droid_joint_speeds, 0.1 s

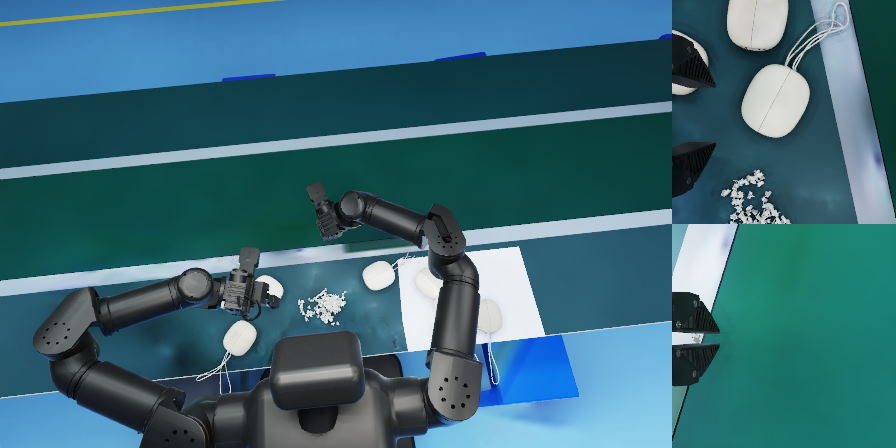R joints -83 -25 97 -75 -142 45 -56, 501 -58 59, 14 3 -99, 28 -96 1, 10. L joints -109 63 -120 -135 162 27 70, 287 163 127, 0 0 -100, -20 -98 0, 53. Camera 51 -48 1270, 37 -2 -93, -11 -99 -2

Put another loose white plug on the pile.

[0.23, -0.14, -0.21, -0.41, -0.26, -0.12, -0.48, 1.00, 0.00, 0.00, 0.00, 0.00, 0.00, 0.00, 0.00, 0.50]
